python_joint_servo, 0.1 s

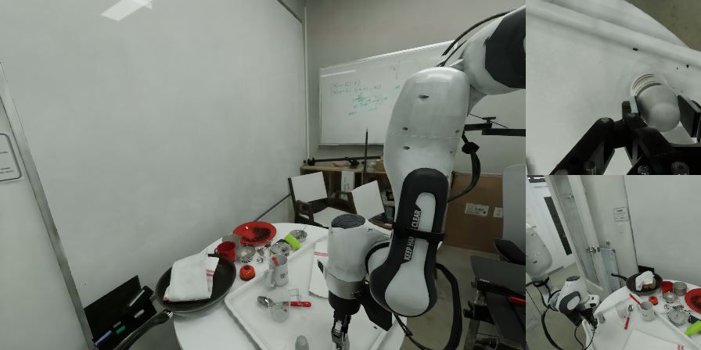R joints 11 46 0 -127 -1 174 12, 494 105 84, 2 0 -100, 0 100 0, 38. Camera 405 559 647, 54 -81 -25, -84 -54 -6
arm.servo_j([0.199, 0.804, 0.007, -2.216, -0.017, 3.039, 0.218])
arm.gripper.move(0.038)

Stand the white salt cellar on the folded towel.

arm.servo_j([0.191, 0.727, 0.013, -2.264, -0.016, 2.985, 0.214])
arm.gripper.move(0.000)
